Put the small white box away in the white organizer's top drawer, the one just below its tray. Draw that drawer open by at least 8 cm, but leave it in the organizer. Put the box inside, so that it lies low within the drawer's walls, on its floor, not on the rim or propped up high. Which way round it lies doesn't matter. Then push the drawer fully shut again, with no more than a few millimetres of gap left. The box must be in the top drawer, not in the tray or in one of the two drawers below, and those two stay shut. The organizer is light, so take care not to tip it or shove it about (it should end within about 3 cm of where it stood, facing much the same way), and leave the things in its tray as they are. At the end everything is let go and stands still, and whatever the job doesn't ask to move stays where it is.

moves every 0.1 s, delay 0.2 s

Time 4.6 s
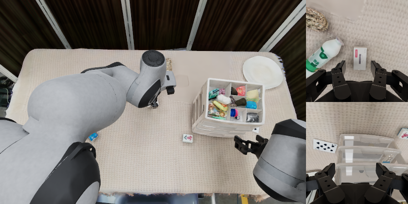C569 R591675283495582556400496497078e568544184 L503702330500600500519500402050e457568250

R505508503497501497500
R504507501497501498500
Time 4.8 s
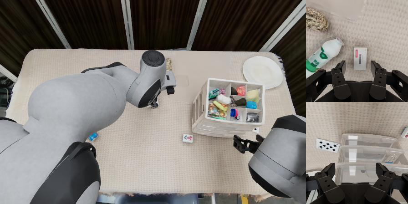C569 R592675284498583556400498498078e567544186 L503702330500600500519500402050e457568250

R503506501
R501506501
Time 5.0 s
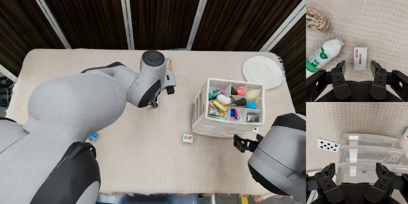C569 R592676284499583556400499499078e567544187 L503702330500600500519500402050e457568250

R500504501
R499503501
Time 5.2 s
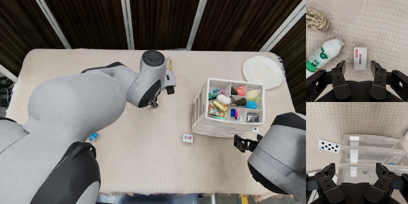C569 R593676284499584555400500499078e567545188 L503702330500600500519500402050e457568250

hold
hold
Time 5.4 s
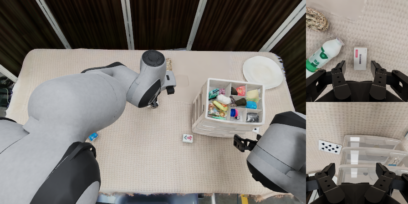C569 R593677284500584554400500499078e566545190 L503702330500600500519500402050e457568250

hold
hold
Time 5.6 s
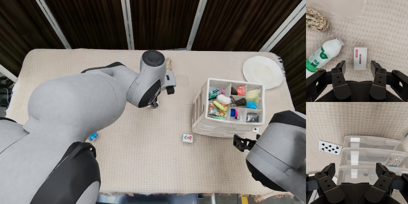C569 R593678284500584554400500499078e566545190 L503702330500600500519500402050e457568250

hold
hold
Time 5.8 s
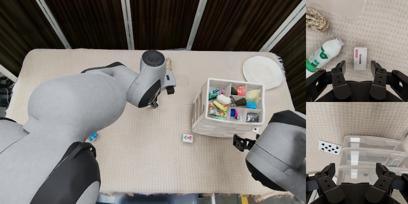C569 R593678284500584554400500499078e566545190 L503702330500600500519500402050e457568250

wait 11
R500499501 L500503498
R500499503 L500506498
R501499505 L501509498
R501499507 L501511498
R501500508 L502513499
R501501509 L503515500
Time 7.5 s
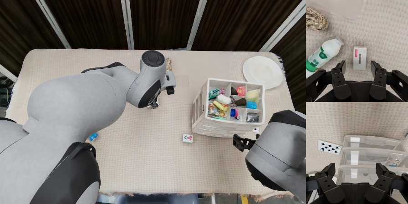C569 R593677285500584554400500499078e566545190 L503702330500600500519500402050e457568250

R501502509 L503517501500501500500
R502504509 L504518501
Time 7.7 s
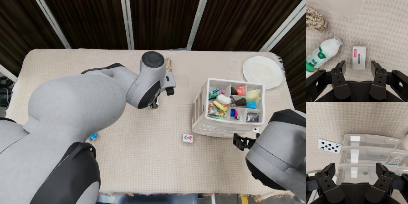C569 R593677285500584554400501499078e566545190 L502703330500600500519500402050e457568250

R502505509 L504519501
R502507510 L505519502
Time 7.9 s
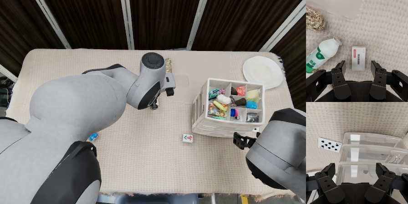C569 R593676286500584555400501499078e566545190 L502705329500600500519500402050e457569250

R502508510 L505518502
R502509510 L505517503
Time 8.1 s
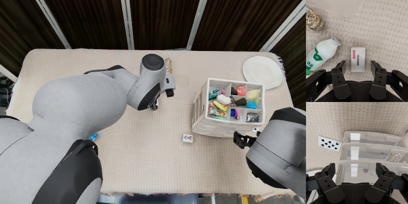C569 R593676287500583555400501499078e566545190 L503706329500600500518500402050e457569251

R502511509 L504515503
R502512509 L504513504
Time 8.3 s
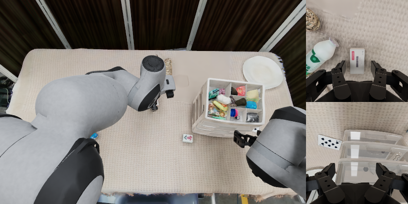C569 R593675288500583556400501499078e566545191 L503708329500600500518500402050e458570252

R502512508 L503511505
R502512507 L503509505
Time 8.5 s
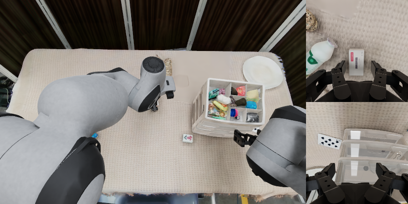C569 R593675288500583556400501499078e566545191 L503709328500600500518500402050e458571252

R502512506 L503508505
R502511505 L503508505
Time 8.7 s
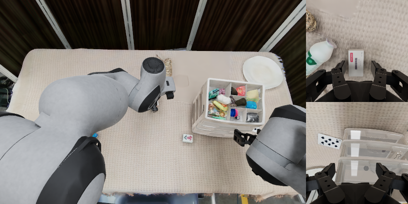C569 R593675289500583556400501499078e566545191 L503709328500600500518500402050e458571252

R502511505 L503507505
R502511505 L503506505
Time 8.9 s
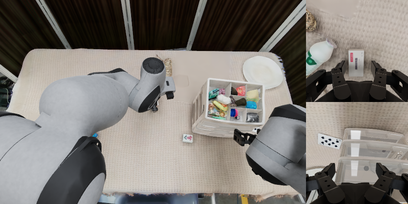C569 R593675289500583556400501499078e566545192 L503710328500600500518500402050e458571252

R501510505 L502503504
R501508504 L501501503
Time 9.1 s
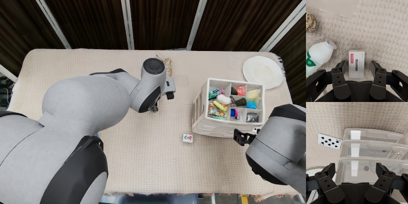C569 R593676289500583555400501500078e566545193 L504711329500600500518500402050e459572253

R501505502
hold
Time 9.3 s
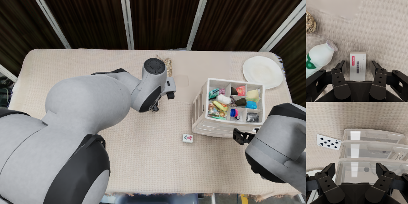C569 R593678290500584554400500500078e566545195 L504711330500600500518500402050e459573253

hold
R500497499 L499499498
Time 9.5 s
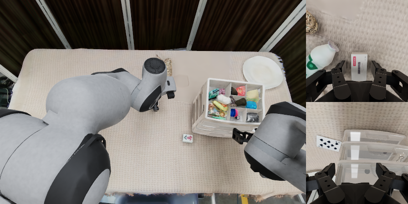C569 R593679290500585553400500500078e566545197 L504711330500600500518500402050e459573254

R499496499 L499499498
R499496499 L499499498
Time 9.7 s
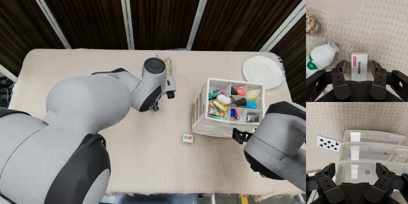C569 R594679290500585553400500500078e566545197 L504711330500600500518500402050e459573254

R499496499 L499499498
R499497499 L499499498
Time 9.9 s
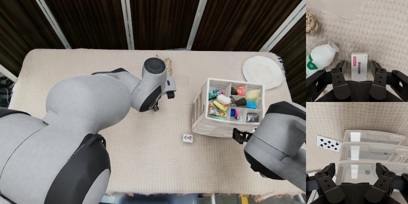C569 R594679290500585553400500499078e566545197 L504711330500600500518500402050e459573254

R498497499 L499499498
R498497499 L499499498
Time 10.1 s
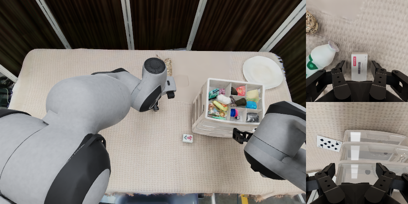C569 R594679291500585553400500499078e566545197 L504711330500600500518500402050e459573254

R499497499 L499499498
R499497499 L499499498
R499497498 L499499498
R499498498 L499499498
R499499497 L499499498
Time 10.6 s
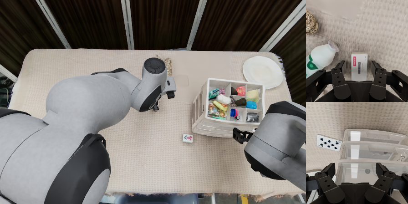C569 R594678291500584554400500499078e566545197 L504711330500600500518500402050e459573254

R499500498 L499499498
R499500498
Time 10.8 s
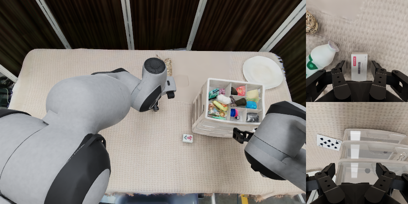C569 R594678291500584554400500499078e566545196 L504711330500600500518500402050e459573254

R499500498
R499501498
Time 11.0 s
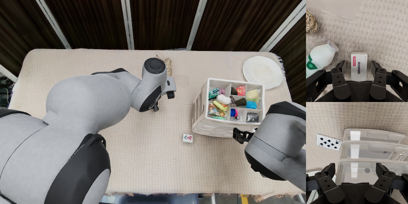C569 R593678291500584554400500499078e566545196 L504711330500600500518500402050e459573254

hold
hold
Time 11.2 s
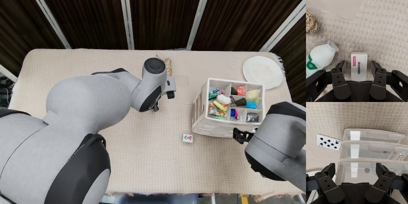C569 R593678290500584554400500499078e566545196 L504711330500600500518500402050e459573254

hold
hold
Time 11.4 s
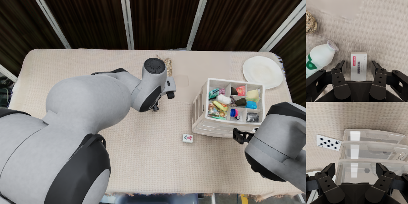C569 R593678290500584554400500499078e566545196 L504711329500600500518500402050e459573253

hold
hold
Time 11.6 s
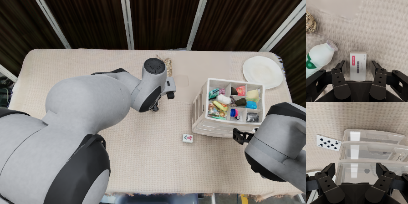C569 R593678290500584554400500499078e566545196 L504711329500600500518500402050e459572253

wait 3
R500500501500500500460 L501500501500500500460
R500500501500500500460 L501500501500500500460
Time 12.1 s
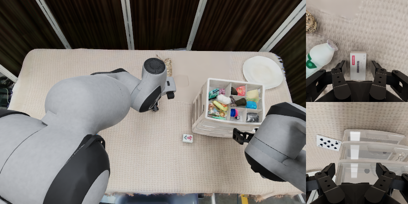C569 R593678290500584554400500499078e566545196 L504711329500600500518500402050e459572253

R500500501500500500460 L501500501500500500460
R500501500500500500460 L500502500500500500467
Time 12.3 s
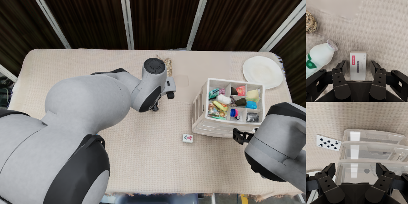C569 R593678290500584554400500499063e566545195 L504711329500600500518500402033e459572253

R500501501500500500460 L501503500500500500472
R501501501500500500460 L501503500500500500472
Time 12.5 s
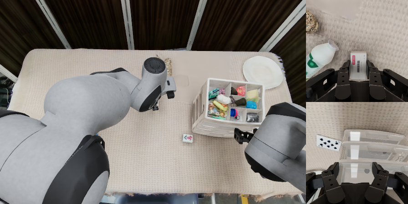C569 R593678290500584554400500499063e566545195 L504710329500600500518500402028e459572253

L501502501500500500472
L501502501
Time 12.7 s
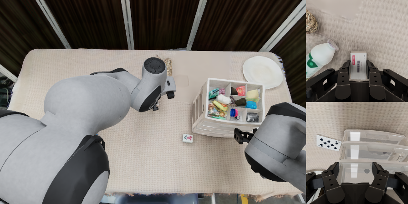C569 R593678290500584554400500499063e566545195 L504710329500600500518500402028e459572253

L501502501
L501502501
L501502501
L501502501
L501502501
R500501493 L501491500500496499490
R499501484 L501479500500492499490
R498501478 L505466494500488499490
R498501472 L509453489500485499490
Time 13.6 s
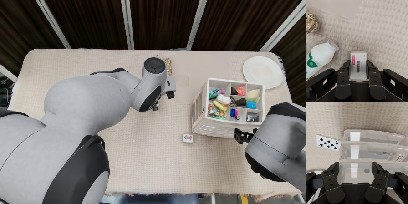C569 R593678290500584554400500499063e566545195 L504710329500600500521500402028e459572253

R498501470 L511447484499484499490
R497501468 L516448474499483499490
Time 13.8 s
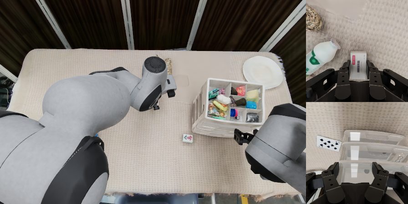C569 R593678288500584555400500499063e566545194 L504707330499600501527501404028e459570251

R497500467 L518452466499483499490
R497500467 L520457460499482499490
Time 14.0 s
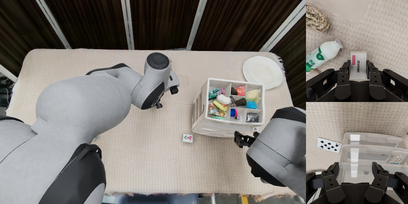C569 R593678286500584555400500499063e566545192 L507700328499600501535501406028e459567248

R498500472 L514469467499487498490
R498500473 L513470467499487498490
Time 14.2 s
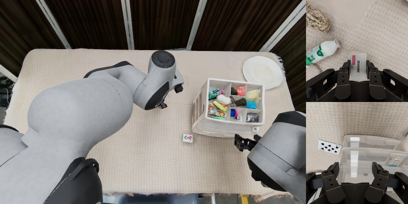C569 R592678283499584555400500499063e567545189 L510694324498600501543501410028e459563243

R497500472 L513470466499486498490
R497500471 L516467463499484498490
